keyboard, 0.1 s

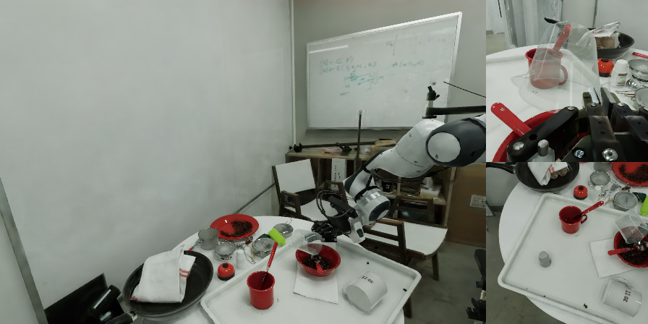R 221 519 802, -93 20 -30, -31 -3 95, 5. Camera 647, -2 24 97, 100 6 0

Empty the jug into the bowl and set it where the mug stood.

> x5
